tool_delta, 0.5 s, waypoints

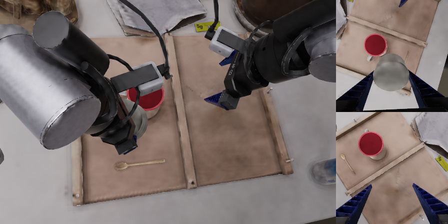R 208 541 276, -38 91 17, 40 -1 92, 102. L 5 520 166, 37 91 20, 48 0 -88, 82. Camera 700, 17 93 33, 98 -18 0

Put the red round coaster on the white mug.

R440538459494500513501 L552459535500473501483
